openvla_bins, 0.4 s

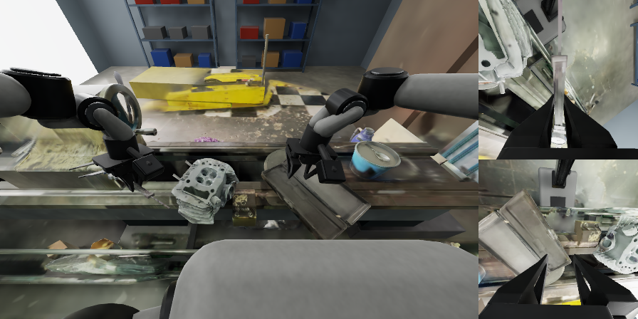R 156 40 429, -13 78 61, -99 -7 -12, 44. L -263 65 405, -8 87 49, -53 38 -76, 15. Base. Camera 518, 0 -70 -72

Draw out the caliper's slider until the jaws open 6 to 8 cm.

128 130 126 138 115 113 125 90 117 135 131 113 111 0 128 128 128
